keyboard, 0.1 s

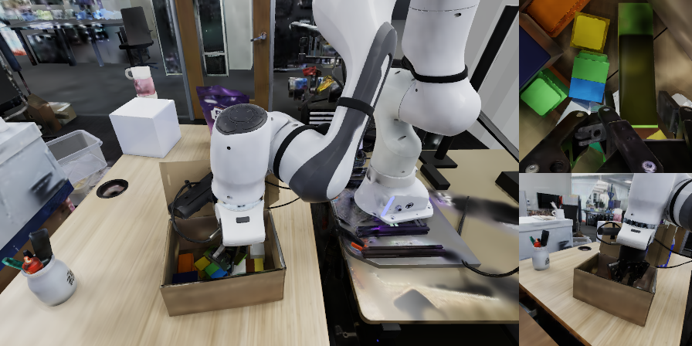R -51 492 339, -8 100 5, 56 0 83, 45. Camera 537, 0 60 80, 100 0 0

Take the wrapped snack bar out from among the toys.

> x19
